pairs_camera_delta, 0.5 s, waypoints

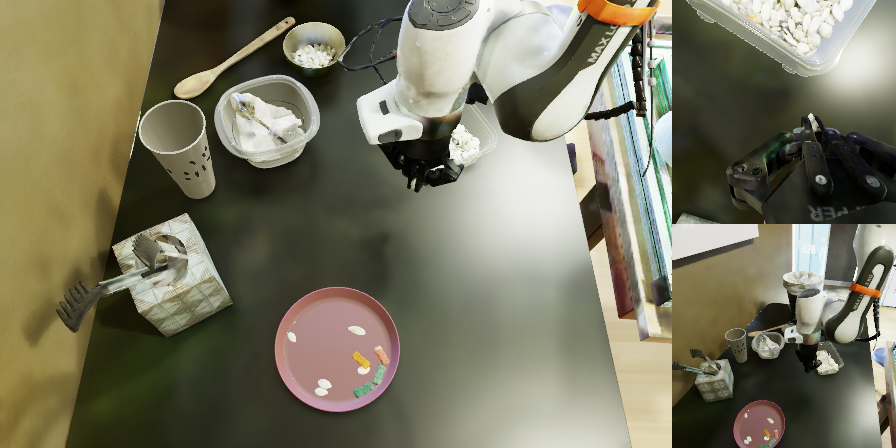R 126 -66 841, 5 45 89, 84 46 -28, 9. Camera 817, 0 -45 -89

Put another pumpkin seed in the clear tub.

position x=+58 y=-117 z=+42 rotation rx=+0.6 ry=+5.1 rz=+14.6 grip=-9
